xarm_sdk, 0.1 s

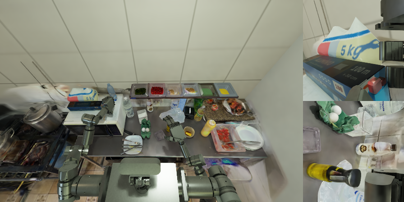R 406 -160 342, 44 45 -78, -90 18 -40, 122, tips -60 -29 152, -100 -166 147, -78 -189 142, -6 -90 63. L 650 445 375, 14 93 -34, 99 -11 12, 23, tips -56 91 120, -60 123 119, -32 135 120, -11 105 33. Camera -55 -61 1267, 64 3 -77, 2 -100 -3
right.set_servo_cartesian([405.5, -160.5, 341.7, -152.7, 28.8, -87.5])
right.set_gripper_position(834)
right.move_thumb(-60.2, -29.0, 151.7)
right.move_index(-100.3, -166.2, 146.7)
right.move_middle(-77.8, -189.1, 142.4)
right.move_ring(-5.6, -89.8, 63.4)
left.set_servo_cartesian([650.3, 445.3, 375.1, 161.0, -68.6, 101.7])
left.set_gripper_position(150)
left.move_thumb(-56.5, 91.0, 119.8)
left.move_index(-59.6, 123.2, 118.8)
left.move_middle(-31.7, 135.0, 120.4)
left.move_ring(-11.0, 104.8, 32.6)

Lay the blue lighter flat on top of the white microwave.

right.set_servo_cartesian([406.1, -159.0, 340.1, -152.9, 28.6, -87.5])
right.set_gripper_position(849)
right.move_thumb(-59.6, -29.8, 151.5)
right.move_index(-99.9, -165.5, 146.8)
right.move_middle(-77.6, -188.8, 142.4)
right.move_ring(-5.5, -89.9, 63.8)
left.set_servo_cartesian([650.2, 433.5, 374.0, 153.5, -76.2, 108.8])
left.set_gripper_position(146)
left.move_thumb(-56.6, 90.9, 119.9)
left.move_index(-59.5, 122.9, 118.6)
left.move_middle(-31.6, 134.9, 120.3)
left.move_ring(-11.1, 104.8, 32.2)
